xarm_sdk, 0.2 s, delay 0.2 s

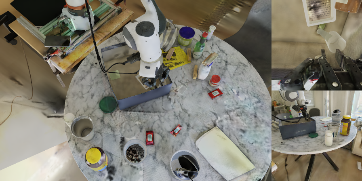R 633 -76 89, 25 5 -97, 36 92 14, 29. Camera 871 -514 985, -30 34 -89, 75 66 0
arm.set_servo_cartesian([632.9, -76.4, 89.0, 171.8, 12.2, 157.0])
arm.set_gripper_position(275)

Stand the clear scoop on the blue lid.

arm.set_servo_cartesian([628.5, -73.9, 87.5, 171.9, 11.9, 157.0])
